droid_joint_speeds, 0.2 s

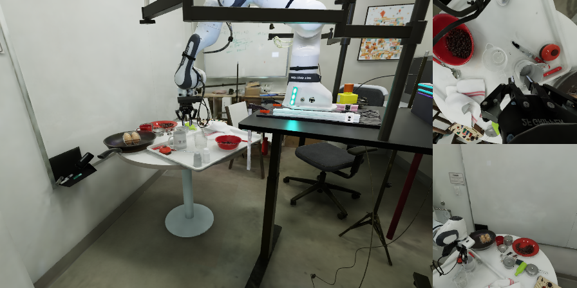R joints 13 58 -7 -101 17 157 35, 610 58 147, -1 1 -100, 65 76 0, 31. Camera -173 1008 473, 49 -80 -35, -86 -52 -1

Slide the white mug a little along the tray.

[0.03, -0.01, -0.02, -0.03, 0.00, 0.04, 0.00, 0.64]
